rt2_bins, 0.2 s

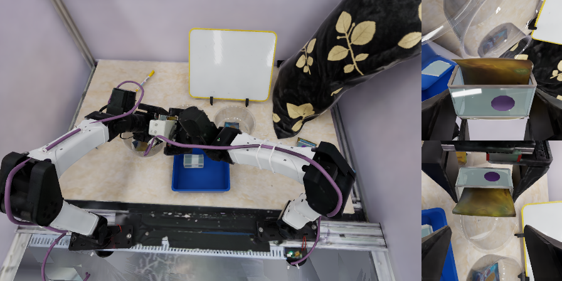R 300 39 190, 56 64 -52, 77 -18 61, 86. L 338 83 148, 41 -54 -74, 78 -21 59, 74. Camera -123 -47 864, 49 -2 -87, -5 -100 0

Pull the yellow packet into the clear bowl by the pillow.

0 128 129 128 128 128 128 0 128 128 128 128 128 128 157
